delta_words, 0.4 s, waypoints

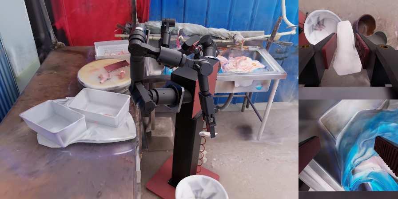R 118 1032 2078, 1 100 -2, 56 1 83, 86. L 316 898 1009, 21 94 -25, 15 -29 -95, 33. Camera 1002, 0 56 83, 100 0 0

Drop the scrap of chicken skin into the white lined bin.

L right 18 down 29 away 50 ccw 11 tipleft 2 close 33
